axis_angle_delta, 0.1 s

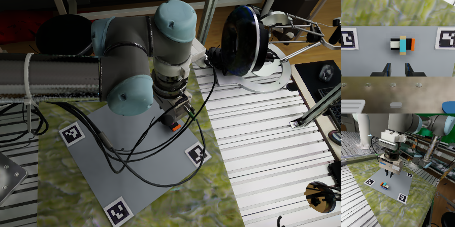R 602 76 140, 0 1 -100, 41 -91 -1, 25. Camera 494 -272 812, 16 44 -88, 97 -22 7

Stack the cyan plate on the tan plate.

done
